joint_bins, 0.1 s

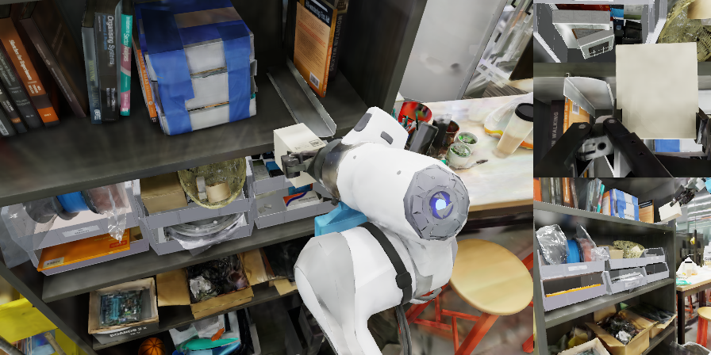R joints 25 -80 -28 -137 -32 119 3, 332 -165 849, 81 4 -59, -3 100 3, 58. Camera -108 35 1329, 63 -18 -75, -28 -96 0

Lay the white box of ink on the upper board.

129 134 123 125 123 143 131 57
